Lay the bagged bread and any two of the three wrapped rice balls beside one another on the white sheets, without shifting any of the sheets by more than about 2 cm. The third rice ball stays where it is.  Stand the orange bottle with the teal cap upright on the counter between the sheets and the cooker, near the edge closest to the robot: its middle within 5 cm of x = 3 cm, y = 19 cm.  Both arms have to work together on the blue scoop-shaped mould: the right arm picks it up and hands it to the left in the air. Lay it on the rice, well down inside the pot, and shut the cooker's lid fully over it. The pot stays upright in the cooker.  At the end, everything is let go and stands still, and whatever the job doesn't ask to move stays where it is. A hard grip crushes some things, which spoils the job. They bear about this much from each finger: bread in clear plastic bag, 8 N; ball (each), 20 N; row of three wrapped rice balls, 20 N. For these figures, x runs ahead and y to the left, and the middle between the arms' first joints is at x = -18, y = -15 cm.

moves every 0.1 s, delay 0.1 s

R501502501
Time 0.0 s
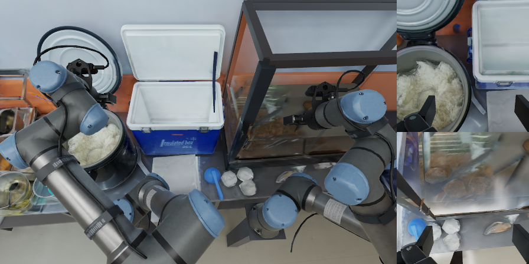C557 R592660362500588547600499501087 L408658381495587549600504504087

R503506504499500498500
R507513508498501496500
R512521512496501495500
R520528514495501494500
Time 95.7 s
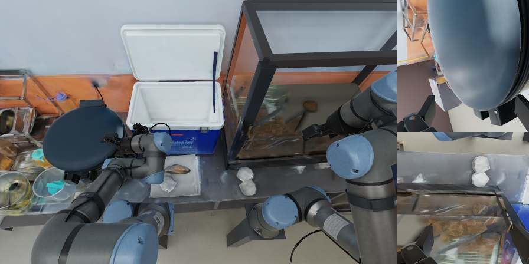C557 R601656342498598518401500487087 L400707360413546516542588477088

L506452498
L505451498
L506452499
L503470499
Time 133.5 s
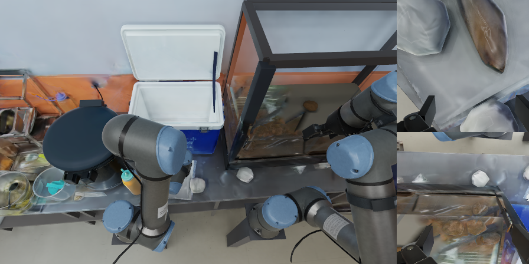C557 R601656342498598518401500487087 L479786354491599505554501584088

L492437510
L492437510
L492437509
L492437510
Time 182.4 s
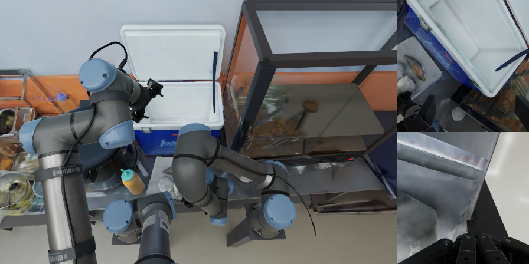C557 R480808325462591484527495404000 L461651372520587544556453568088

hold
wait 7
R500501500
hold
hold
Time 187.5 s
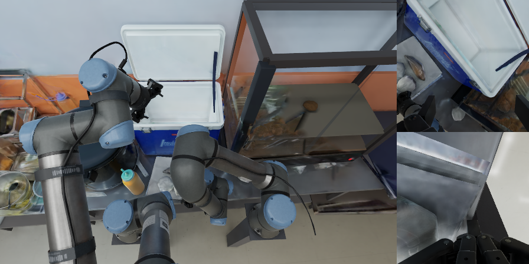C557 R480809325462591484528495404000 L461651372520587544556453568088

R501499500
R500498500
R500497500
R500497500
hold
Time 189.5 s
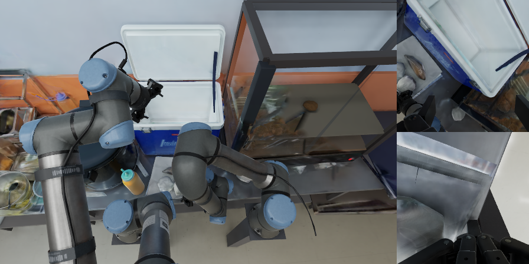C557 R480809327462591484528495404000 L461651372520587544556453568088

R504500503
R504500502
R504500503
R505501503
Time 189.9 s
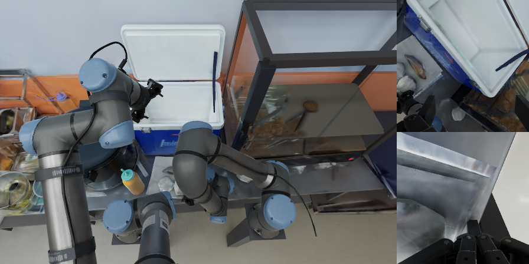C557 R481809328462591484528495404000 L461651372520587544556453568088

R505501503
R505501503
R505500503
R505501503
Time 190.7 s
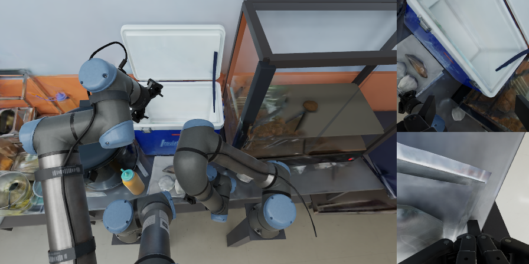C557 R484809330462591484528495404000 L461651372520587544556453568088

R503501502
R503500502
R503500502
R503500501
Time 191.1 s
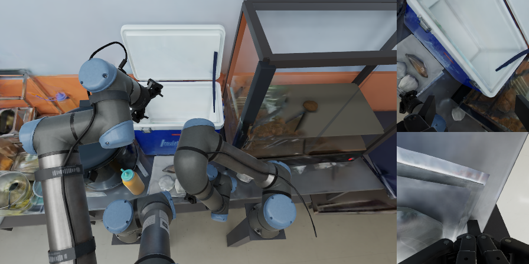C557 R485809331462591484528495404000 L461651372520587544556453568088

R502500501
R502500501
R502500502
R503501502
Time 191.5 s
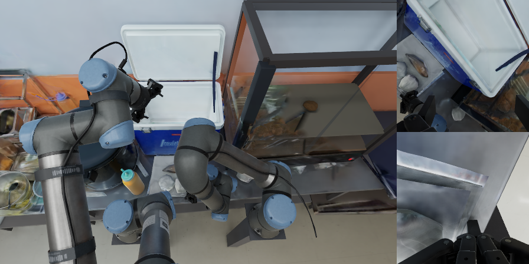C557 R485809331462591484528495404000 L461651372520587544556453568088

R503501502
R503501501
R503500501
R503500501
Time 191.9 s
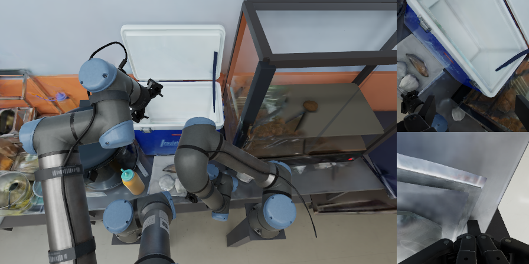C557 R486809332462591484528495404000 L461651372520587544556453568088

R502500502
hold
hold
hold
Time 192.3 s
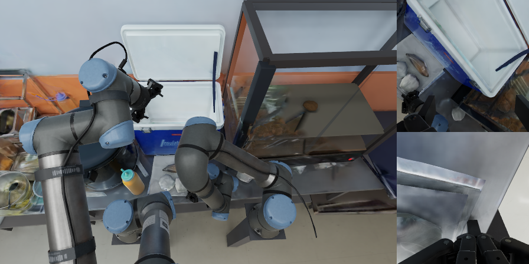C557 R487809332462591484528495404000 L461651372520587544556453568088

hold
R500499499
R500498497
R500492496
R500487496
R497468498
R495453499
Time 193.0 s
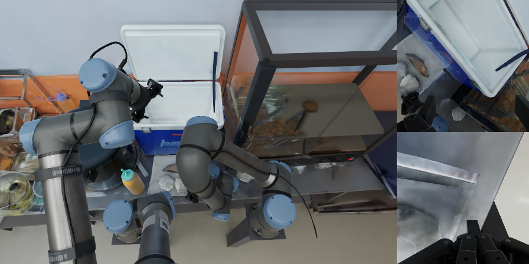C557 R487805331462591484528495404000 L461651372520587544556453568088

R493440500
R494441500
R496463500
R498485500
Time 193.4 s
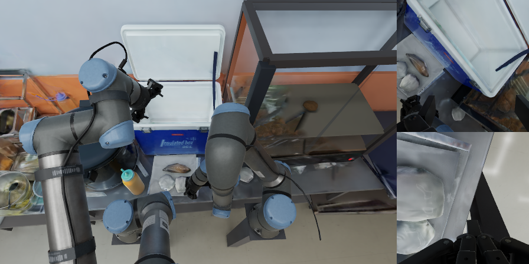C557 R484783331462591484528495404000 L461651372520587544556453568088

R501502499
hold
hold
R493502500500498501500
R475506501499493502500
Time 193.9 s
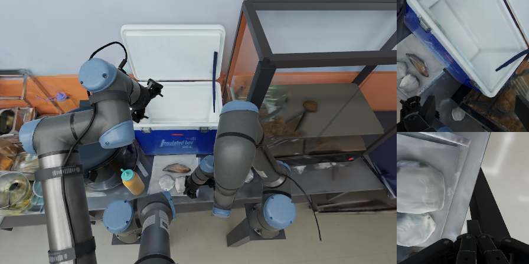C557 R484784331462591484528495404000 L461651372520587544556453568088

R449512504498486505500
R428517507497481508500
R416519511497477511500
R413518515497476513500
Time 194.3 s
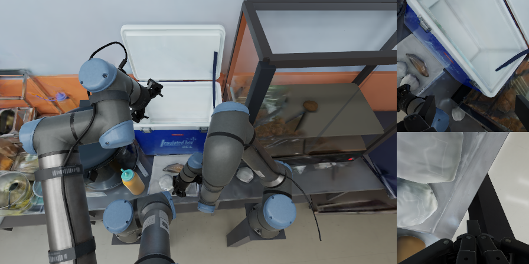C557 R465788332459588475545495411000 L461651372520587544556453568088

R418516519497476514500
R429513520498479514500
R445509518499484512500
R466506512500490508500
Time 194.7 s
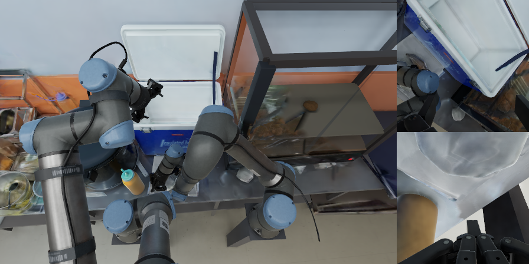C557 R436794337454579459569502427000 L461651372520587544556453568088

R485503506500496503500
R497501501
hold
hold
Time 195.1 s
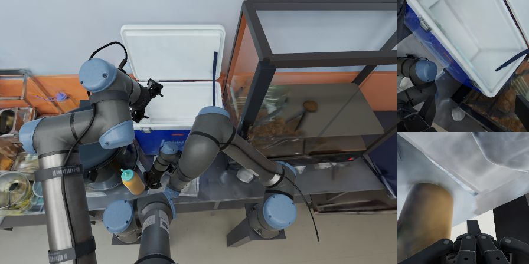C557 R429795339453577456573505432000 L461651372520587544556453568088

hold
R499500500
R499501500
R498502500
R498503500
R498503500
R499503500
R499503499
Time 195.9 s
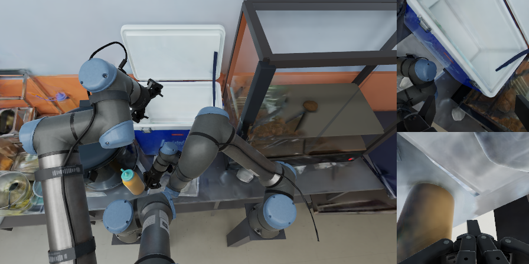C557 R429795339453577456573505432000 L461651372520587544556453568088

R499504499
R498504500
R498504500
R498503500
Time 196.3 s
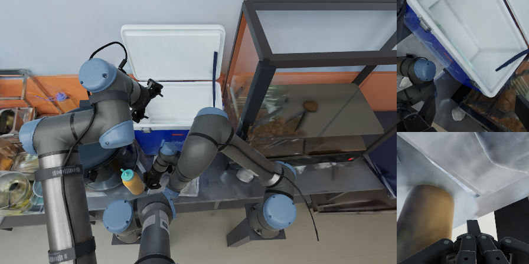C557 R428796339453577456573505432000 L461651372520587544556453568088

R499503499
R499503500
R499504500
R499504500
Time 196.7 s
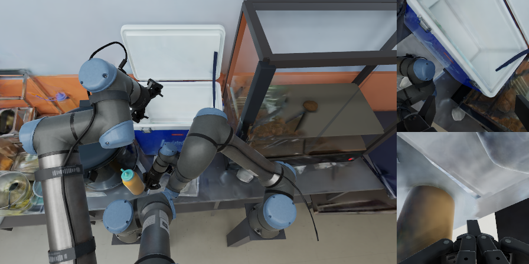C557 R428797338453577456573505432000 L461651372520587544556453568088

R499503500
R498503500
R498503500
R498504499
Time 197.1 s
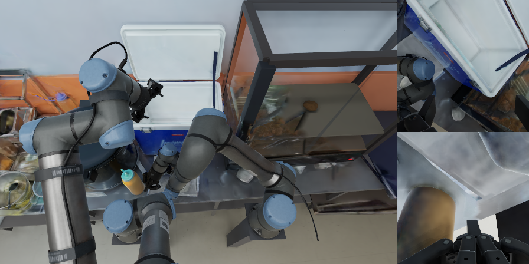C557 R427798338453577456573505432000 L461651372520587544556453568088

R499503499
R499503500
R499503500
R498504500
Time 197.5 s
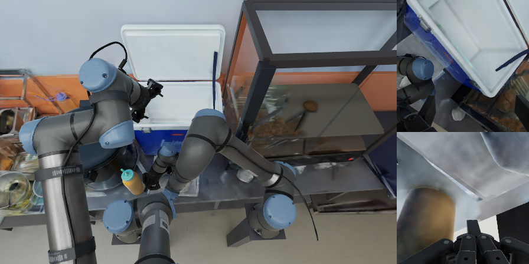C557 R427799338453577456573505432000 L461651372520587544556453568088

R498504500
R499504500
R499503499
R499503499
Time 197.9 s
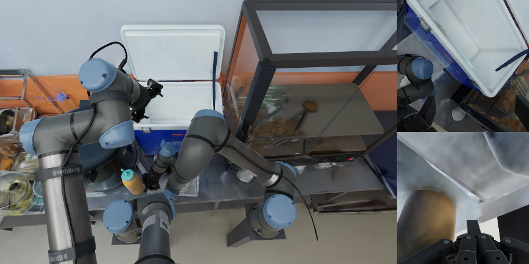C557 R427800338453577456573505432000 L461651372520587544556453568088

R498503500
R499504500
R499503500
R499503499
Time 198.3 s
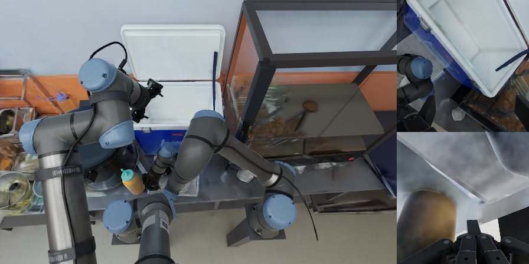C557 R426801338453577456573505432000 L461651372520587544556453568088

R498503500
R498504500
R499504500
R499504500
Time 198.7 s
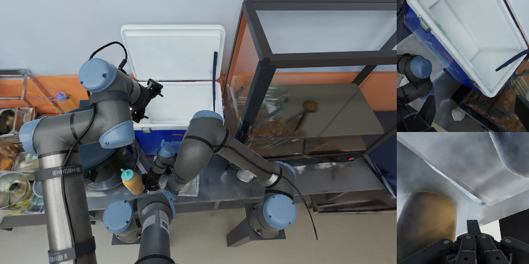C557 R426802338453577456573505432000 L461651372520587544556453568088

R499503499
R498503500
R499503499
R499504500
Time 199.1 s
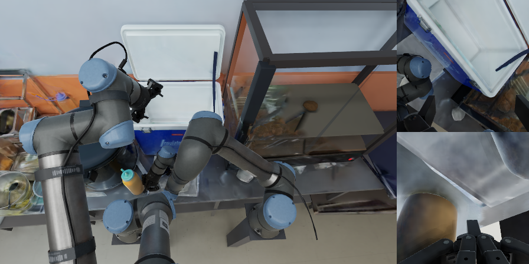C557 R425802338453577456573505432000 L461651372520587544556453568088

R499504500
R498504500
R498503500
R499503499
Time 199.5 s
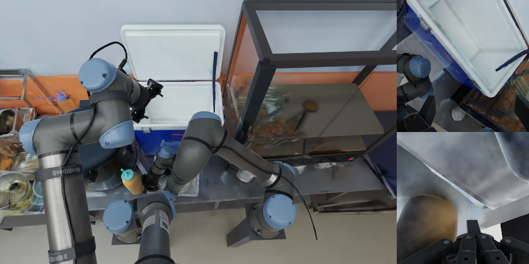C557 R425804338453577456573505432000 L461651372520587544556453568088

R499503500
R499504499
R498504500
R499504499
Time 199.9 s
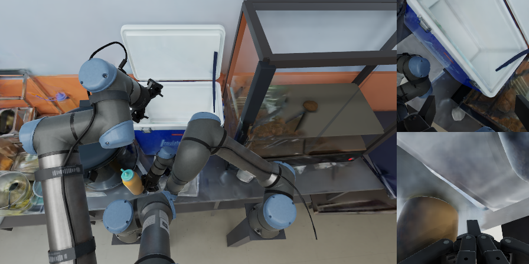C557 R424804337453577456573505432000 L461651372520587544556453568088

R499503500
R500503500
R499503500
R499503500
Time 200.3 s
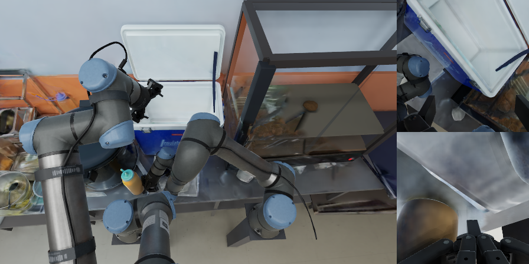C557 R424805337453577456573505432000 L461651372520587544556453568088

R499504500
R500504500
R500504500
R500503500
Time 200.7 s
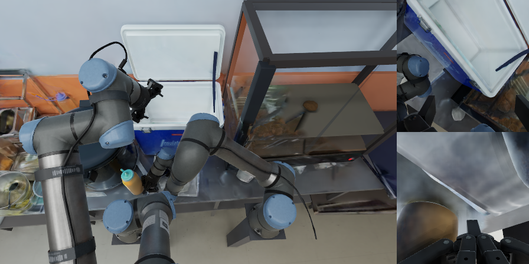C557 R424806337453577456573505432000 L461651372520587544556453568088

R499504500
R499503500
R499503500
R500502500
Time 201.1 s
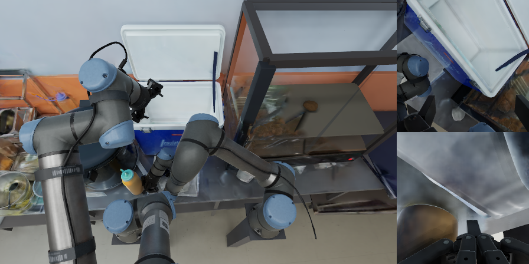C557 R424807337453577456573505432000 L461651372520587544556453568088

R500503500
R500503500
R500503500
R500502500
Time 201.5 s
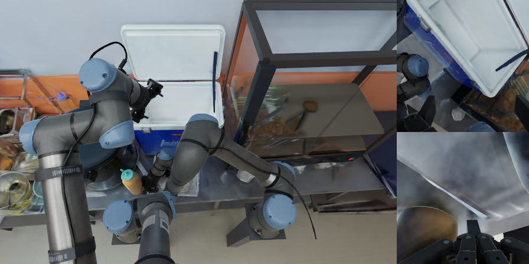C557 R424808337453577456573505432000 L461651372520587544556453568088

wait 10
R500501500
hold
hold
hold
hold
hold
hold
hold
hold
hold
R500501500
hold
hold
hold
hold
hold
hold
hold
hold
hold
R500501500
hold
hold
hold
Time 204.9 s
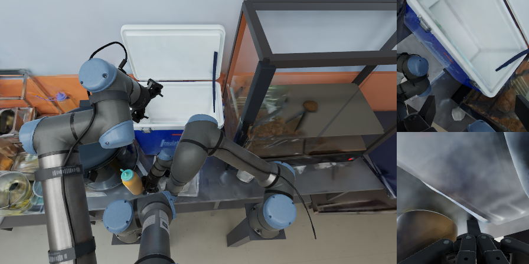C557 R424809337453577456573505432000 L461651372520587544556453568088

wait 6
R500501500
hold
R500500500
hold
R500499500
R501498500
R501497500
R501497500
R499497500
R499498500
R499498500
hold
hold
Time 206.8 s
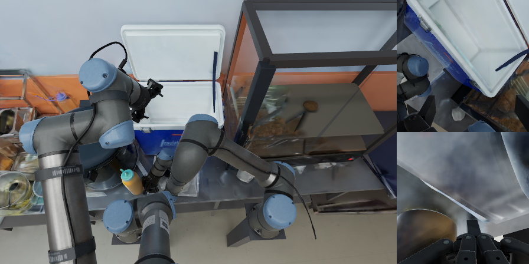C557 R424808337453577456573505432000 L461651372520587544556453568088

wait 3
R500501500
hold
R501501500
R503501500
R504501499
R504501499
R503500500
R503500500
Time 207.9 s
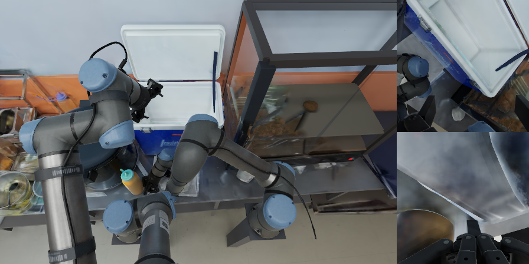C557 R425808337453577456573505432000 L461651372520587544556453568088

R504500500
R504499500
R502499500
R501499500
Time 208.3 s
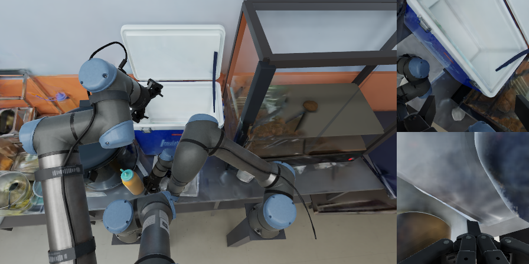C557 R426809337453577456573505432000 L461651372520587544556453568088

R502500500
R502500500
R502500500
R502499500
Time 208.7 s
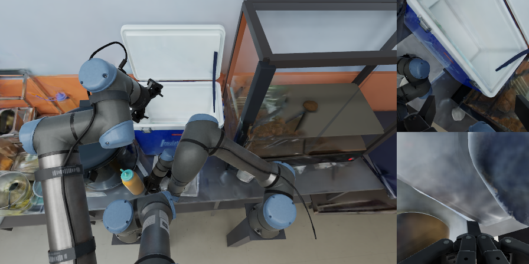C557 R427809336453577456573505432000 L461651372520587544556453568088

R503499500
R503499500
R503499500
R502500500
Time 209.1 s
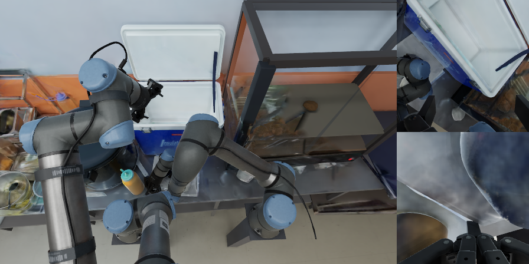C557 R428808336453577456573505432000 L461651372520587544556453568088

R502500500
R502500500
R503500500
R502500500
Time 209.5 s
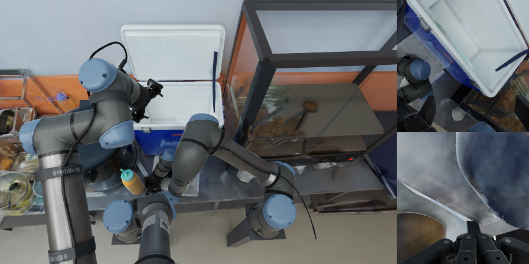C557 R428808336453577456573505432000 L461651372520587544556453568088

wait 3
R498500501
R494500502
R492500502
R491500502
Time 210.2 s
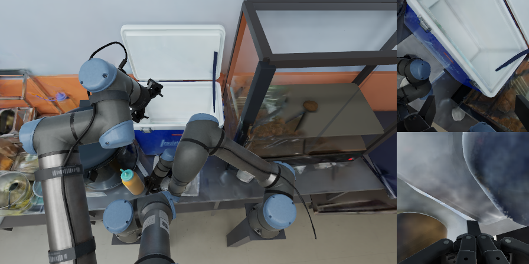C557 R427808337453577456573505432000 L461651372520587544556453568088

R495502501
R495502501
R496502501
R495501501
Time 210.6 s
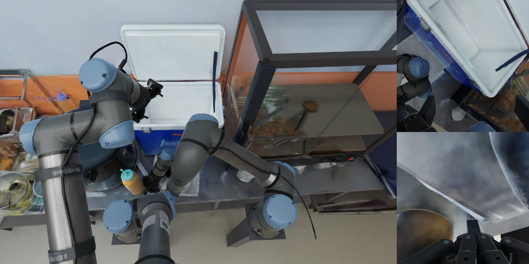C557 R425808337453577456573506432000 L461651372520587544556453568088

R497502500
R499503499
R500503499
R500503499
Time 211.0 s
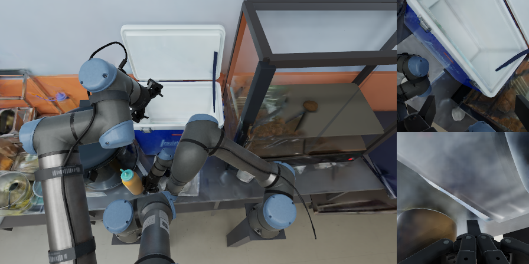C557 R424808337453577456573505432000 L461651372520587544556453568088

R500502500
R499503500
R499502500
R500502500
R501501499
R502501499
R503501499
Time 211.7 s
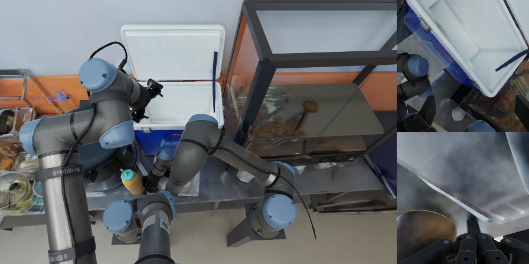C557 R424809337453577456573505432000 L461651372520587544556453568088

R504501499
R504501499
R504501499
R504501499
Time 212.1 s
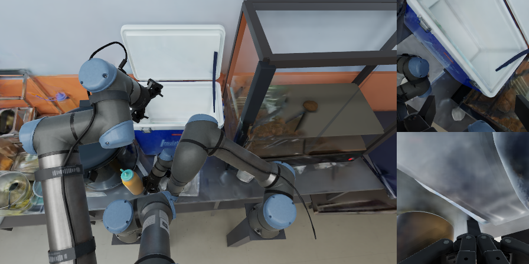C557 R425809337453577456573506432000 L461651372520587544556453568088

R504501499
R503501500
R503501500
R503501500
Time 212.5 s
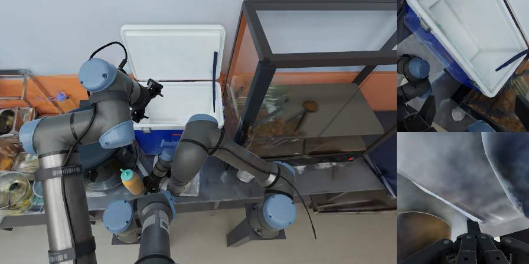C557 R426809337453577456573506432000 L461651372520587544556453568088

R503501500
R503501500
R504501499
R504501499
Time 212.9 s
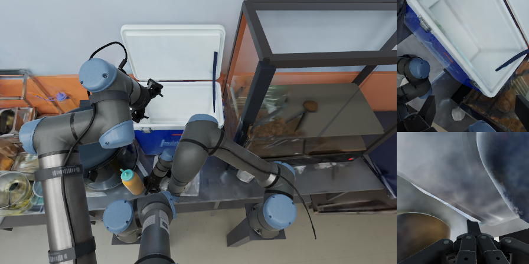C557 R427809337453577456573506432000 L461651372520587544556453568088

R504501500
R503501500
R503501500
R503501499
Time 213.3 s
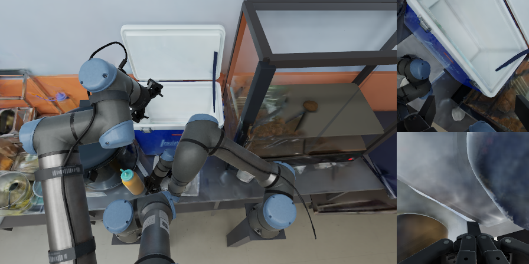C557 R428809336453577456573506432000 L461651372520587544556453568088

R504501499
R503501499
R502501500
hold
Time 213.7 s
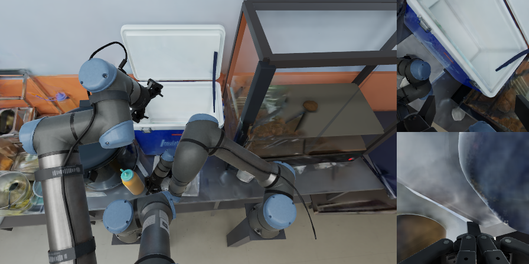C557 R428809336453577456573506432000 L461651372520587544556453568088

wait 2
R502501500
R503500500
R504500499
R504500499
R503500500
R502500500
R503500500
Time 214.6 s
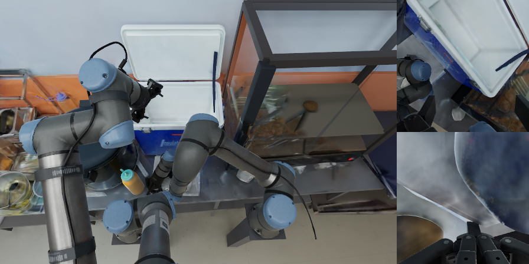C557 R429809336453577456573505432000 L461651372520587544556453568088

R502500500
R503500500
R502500500
R502500500
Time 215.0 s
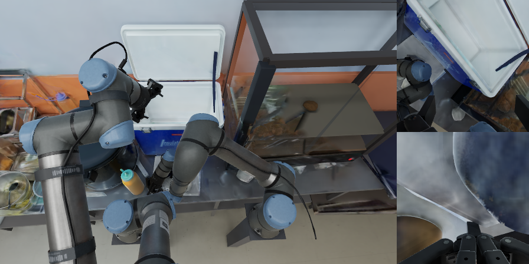C557 R430809336453577456573505432000 L461651372520587544556453568088

R502500500
R503500500
R503500500
R503500500
